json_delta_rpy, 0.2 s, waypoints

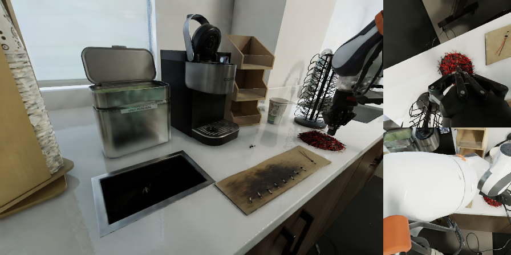R 436 -314 60, 0 -1 -100, 42 91 -1, 4. Camera 262 484 331, 74 -53 -42, -56 -83 4

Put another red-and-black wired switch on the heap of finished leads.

{"arm": {"position": {"x": -1.8, "y": -0.6, "z": 2.0}, "rotation": {"roll": 0.3, "pitch": 0.3, "yaw": 0.2}, "grip": 0.00}}
